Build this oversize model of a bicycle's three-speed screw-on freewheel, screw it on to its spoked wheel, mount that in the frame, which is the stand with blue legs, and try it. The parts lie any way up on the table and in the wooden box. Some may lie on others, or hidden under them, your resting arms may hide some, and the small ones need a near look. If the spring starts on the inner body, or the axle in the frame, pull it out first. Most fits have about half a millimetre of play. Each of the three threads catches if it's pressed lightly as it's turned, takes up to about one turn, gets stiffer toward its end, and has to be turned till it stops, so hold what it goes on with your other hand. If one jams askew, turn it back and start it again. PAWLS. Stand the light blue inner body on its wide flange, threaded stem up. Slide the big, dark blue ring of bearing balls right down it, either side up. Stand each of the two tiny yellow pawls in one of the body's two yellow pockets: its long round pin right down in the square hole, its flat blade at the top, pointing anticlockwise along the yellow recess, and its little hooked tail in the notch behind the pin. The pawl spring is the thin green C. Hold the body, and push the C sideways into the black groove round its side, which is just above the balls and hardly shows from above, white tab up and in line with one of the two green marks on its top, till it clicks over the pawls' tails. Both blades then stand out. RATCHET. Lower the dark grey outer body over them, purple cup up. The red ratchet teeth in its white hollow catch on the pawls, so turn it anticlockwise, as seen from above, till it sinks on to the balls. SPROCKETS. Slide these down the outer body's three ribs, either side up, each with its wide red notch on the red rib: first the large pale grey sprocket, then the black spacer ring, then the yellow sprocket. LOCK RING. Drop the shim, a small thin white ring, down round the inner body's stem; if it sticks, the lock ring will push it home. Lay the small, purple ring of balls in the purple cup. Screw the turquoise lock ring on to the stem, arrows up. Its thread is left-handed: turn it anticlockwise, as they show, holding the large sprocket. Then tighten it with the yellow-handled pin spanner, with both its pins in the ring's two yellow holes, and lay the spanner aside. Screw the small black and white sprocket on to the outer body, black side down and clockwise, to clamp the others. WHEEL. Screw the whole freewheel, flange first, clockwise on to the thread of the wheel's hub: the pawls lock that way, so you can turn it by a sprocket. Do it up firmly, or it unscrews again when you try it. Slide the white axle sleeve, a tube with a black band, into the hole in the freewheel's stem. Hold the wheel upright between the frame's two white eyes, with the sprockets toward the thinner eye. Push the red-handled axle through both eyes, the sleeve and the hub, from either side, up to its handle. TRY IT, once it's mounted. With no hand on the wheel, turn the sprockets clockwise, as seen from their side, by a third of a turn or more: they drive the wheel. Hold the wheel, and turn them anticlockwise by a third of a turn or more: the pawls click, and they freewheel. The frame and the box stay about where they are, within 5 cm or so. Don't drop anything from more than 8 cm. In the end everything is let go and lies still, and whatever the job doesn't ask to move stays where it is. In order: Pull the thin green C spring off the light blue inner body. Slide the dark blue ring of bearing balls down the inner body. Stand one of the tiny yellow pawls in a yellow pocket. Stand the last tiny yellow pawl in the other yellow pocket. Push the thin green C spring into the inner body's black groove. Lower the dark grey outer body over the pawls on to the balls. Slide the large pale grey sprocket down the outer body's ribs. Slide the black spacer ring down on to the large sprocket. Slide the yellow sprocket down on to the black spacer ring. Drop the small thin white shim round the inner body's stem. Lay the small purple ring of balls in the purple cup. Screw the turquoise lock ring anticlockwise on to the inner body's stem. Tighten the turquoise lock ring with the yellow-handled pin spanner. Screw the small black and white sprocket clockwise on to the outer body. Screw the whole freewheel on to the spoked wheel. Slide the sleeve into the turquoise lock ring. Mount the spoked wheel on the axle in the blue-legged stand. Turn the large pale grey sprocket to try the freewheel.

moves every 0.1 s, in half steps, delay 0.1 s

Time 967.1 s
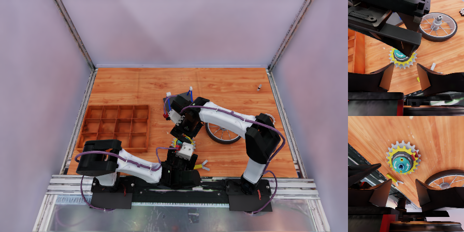C559 R515714342477597499550513586073 L509715330528535590594508468071

R473486518519464564500 L531494478482554516488
R471482518520464565500 L532494476482556516492
R469480516520462565500 L532494476482556516489
R471480515522462564500 L531496474483556513493
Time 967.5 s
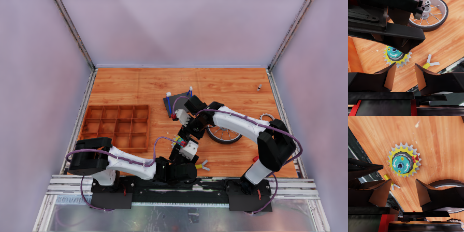C559 R517716343455589499536520591074 L512716328542547578584512447058

R471480512523460566505 L531496471483558513489
R473478511523460566505 L531496471483558513493
R475476509523460566505 L530492470483558513489
R475472509523460566500 L531490468483558513493
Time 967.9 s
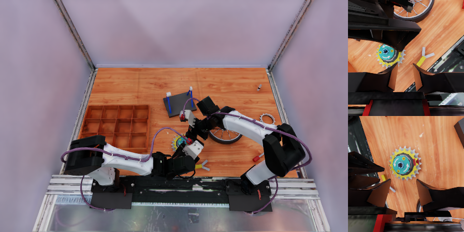C559 R518717344435576495520523595078 L515718325553559561569513428046

R475470507524460567500 L536482468481560512491
R478470504524458567500 L537478466482560509500
R481470502524458567500 L534480469481560512495
R483474501523458566500 L532486466481560512500
